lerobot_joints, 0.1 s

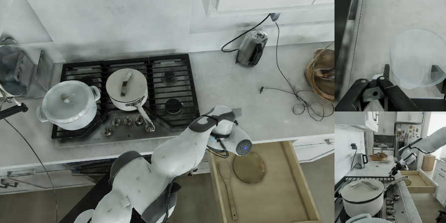R joints -2 28 -9 -102 67 138 75, 741 -31 19, 50 50 -71, 71 -70 0, 62. Camera 195 -135 1050, 35 29 -89, 64 -77 0
{"j1.pos": -1.7, "j2.pos": 28.2, "j3.pos": -9.3, "j4.pos": -102.4, "j5.pos": 67.4, "j6.pos": 137.8, "j7.pos": 75.1, "grip.pos": 70}

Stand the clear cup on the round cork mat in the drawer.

{"j1.pos": -1.7, "j2.pos": 28.0, "j3.pos": -9.3, "j4.pos": -102.5, "j5.pos": 67.0, "j6.pos": 137.5, "j7.pos": 75.2, "grip.pos": 70}
